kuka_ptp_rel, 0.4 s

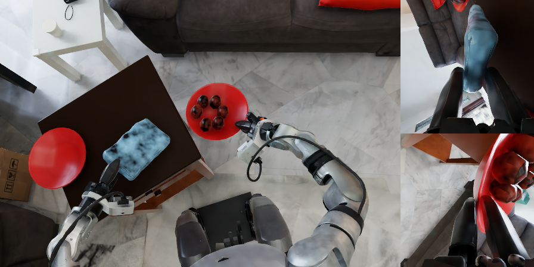R joints -30 -44 39 24 -40 -25 24, 338 -131 760, 53 48 -70, 53 45 71, 7. L joints -5 73 -10 1 38 -34 -9, 311 200 875, 72 -51 -47, -26 43 -87, 25. Camera 137 -56 1615, 24 4 -97, -30 -95 -12

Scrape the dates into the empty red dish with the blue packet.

R: PTP_REL {A1 -5.14, A2 0.99, A3 -0.44, A4 17.46, A5 2.62, A6 -20.33, A7 -11.85}
R: GRIP(0.0)
L: PTP_REL {A1 11.71, A2 -9.09, A3 7.69, A4 12.10, A5 3.65, A6 8.71, A7 19.45}
L: GRIP(0.0)
